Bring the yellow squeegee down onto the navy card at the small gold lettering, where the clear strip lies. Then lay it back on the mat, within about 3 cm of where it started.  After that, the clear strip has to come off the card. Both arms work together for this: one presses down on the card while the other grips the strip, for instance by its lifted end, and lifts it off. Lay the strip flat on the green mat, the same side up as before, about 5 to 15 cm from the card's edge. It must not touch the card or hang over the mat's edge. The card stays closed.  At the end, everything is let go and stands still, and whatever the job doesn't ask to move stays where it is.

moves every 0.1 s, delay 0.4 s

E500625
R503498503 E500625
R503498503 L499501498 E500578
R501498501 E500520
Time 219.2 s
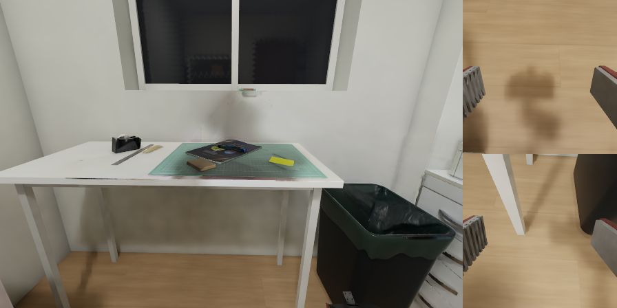C517 R595683381497568573600501503070e603642256 L400690367500566575600499501071e396644239 E500520

R501498501
R502499502
R498488501500499500500 L509492500503503502500
R493476500500497500500 L517482501505505504500
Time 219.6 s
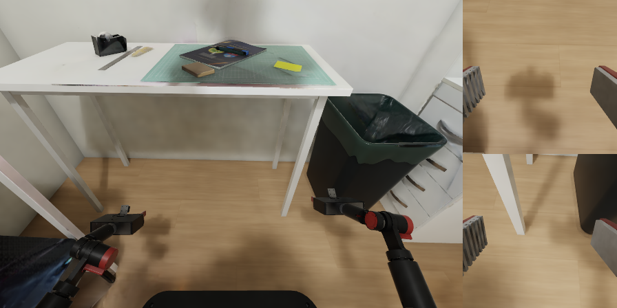C542 R595675378498569573600501502070e602634253 L401682365501566575600499500071e395636238 E500542

R488462500500494499500 L526472500507508507500
R484452498499492499500 L532465500510510509500
R483448498499492499500 L534464499511510508500
R483449497500492499500 L535463499511511508500
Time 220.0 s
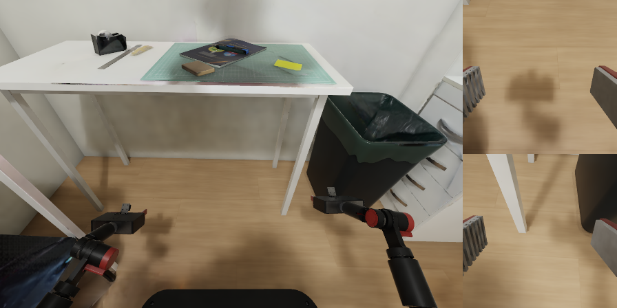C542 R594672377497569572600501503070e602633254 L403680365501564577600501497071e395636237 E500542

R483448497500492500495 L535463498511511509500
R484449497499492500495 L534464498510510509500
R484447498499491499500 L535463498510511509500
R484447498499492499500 L535462498511511509500
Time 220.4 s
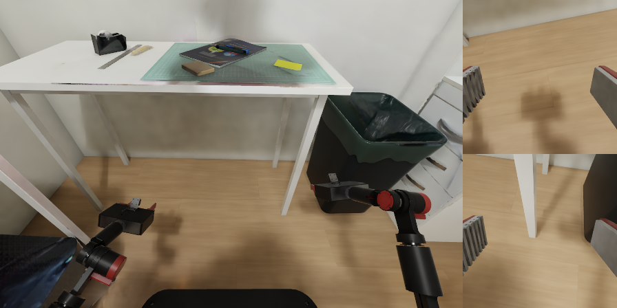C542 R587651376490570571599500514070e604631262 L417665366506552585598515484071e399636233 E500542

R484446498500492499500 L535463497511511508500
R484447497500492499500 L536463496511511508500
R484447498500492500494 L535463496511510509500
R484448497499491500494 L534463496511510509500
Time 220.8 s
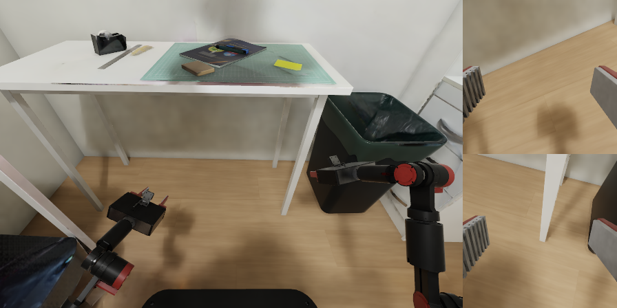C542 R580629375481571568596500527067e605625275 L433648365515539591590532472071e400637231 E500542

R485447497499492499495 L534463495511511509500
R485446497500492499500 L534463494511511509500
R487453497500493499500 L534463493511511508500
R489458498500494500500 L535463492510511508500
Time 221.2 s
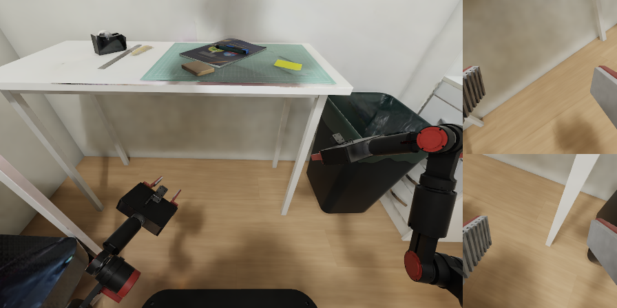C542 R573606373474572564592499539064e604613291 L448633362525527593580549464071e399637233 E500542

R489460498500494500500 L535463492511510509500
R489461497499494499500 L535463491511510509500
R489463496501494500500e439467506 L534463490511511509500
R490477497499497501500e467474500 L519476494506506505500
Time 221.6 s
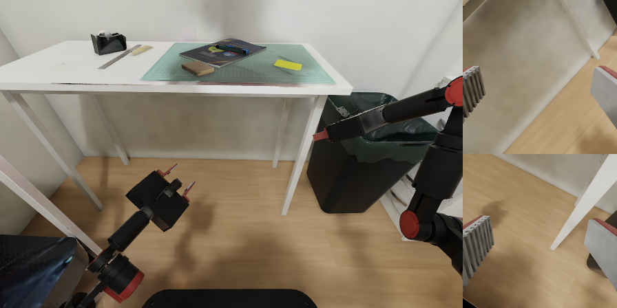C542 R567585372468573560587499549061e600596305 L464616360539516591566565461071e396636241 E500542

R492477498500497501500 L519477494506506505500
R495481499499497500500 L515483495505505504500
R495477498500497500495 L519478492506506505500e504478498
R496481498499497499495 L514482493505504504500e506480493
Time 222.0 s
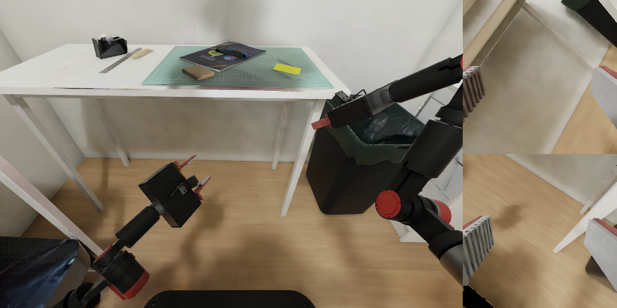C542 R563577371463573557583498556061e586589310 L478607356551507586551578464071e394637250 E500542

R494477498500496500500 L520478491505506504500
R496481499499497500500 L516483494504505503500
R494477498500497500500 L519478491506506504500
R496481499499498499500 L514484492505505504500
